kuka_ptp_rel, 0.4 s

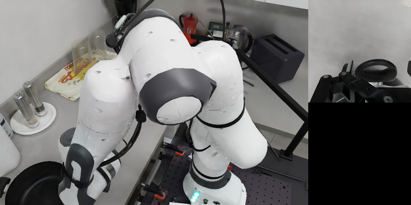R joints 61 22 -25 -150 44 170 -24, 377 193 120, 5 3 -100, -32 95 1, 87. Camera -7 456 984, 29 -64 -71, -91 -41 0

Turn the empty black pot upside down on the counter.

PTP_REL {A1 -3.58, A2 3.42, A3 3.30, A4 3.05, A5 1.89, A6 0.78, A7 -2.04}
GRIP(87.6)
